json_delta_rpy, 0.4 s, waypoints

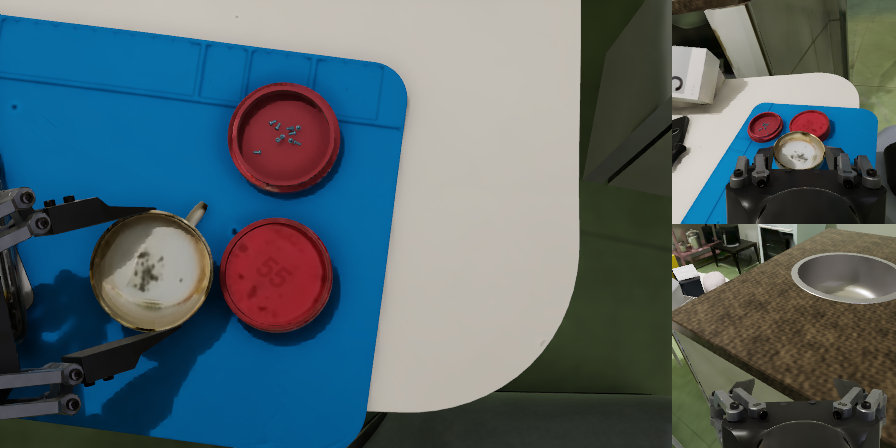R 296 -441 236, 74 32 -59, 40 -92 0, 90. L 231 283 39, 30 -76 -58, -95 -22 -21, 57. Camera 167 188 715, 13 1 -99, 2 -100 -1

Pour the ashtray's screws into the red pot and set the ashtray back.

{"left": {"position": {"x": -21.6, "y": 9.1, "z": -10.8}, "rotation": {"roll": -5.8, "pitch": 6.7, "yaw": 3.1}, "grip": 0.52}}
